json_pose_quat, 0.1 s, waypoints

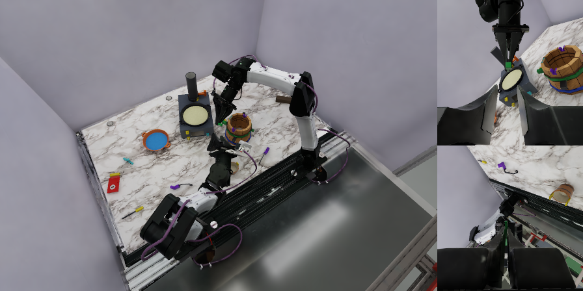R 302 7 223, -18 72 -67, -36 -68 -64, 3. L 230 44 224, 79 -58 20, -36 -70 -62, 34. Camera -183 311 940, 45 -29 -85, -54 -84 0
{"right": {"position": [0.302, 0.007, 0.223], "rotation": [0.377, -0.904, 0.133, 0.153], "gripper": 0.003}, "left": {"position": [0.230, 0.044, 0.224], "rotation": [0.018, -0.499, 0.388, -0.775], "gripper": 0.034}}

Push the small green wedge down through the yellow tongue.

{"right": {"position": [0.303, 0.006, 0.220], "rotation": [0.376, -0.904, 0.131, 0.154], "gripper": 0.000}, "left": {"position": [0.226, 0.042, 0.224], "rotation": [0.016, -0.485, 0.397, -0.779]}}
